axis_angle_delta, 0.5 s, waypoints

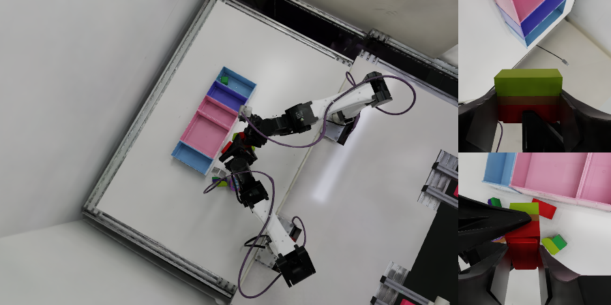R 306 8 218, 65 39 -65, 21 -92 -34, 31. L 316 28 199, 55 -56 -61, 72 -5 69, 63. Camera 276 203 1336, 6 -10 -99, -88 -48 0

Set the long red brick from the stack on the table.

right position: -0.1 0.1 0.0; rotation: 0.10 0.07 0.99 0.6; gripper: 2.0
left position: 0.0 0.0 0.0; rotation: 0.26 -0.32 -0.91 0.1; gripper: 7.9
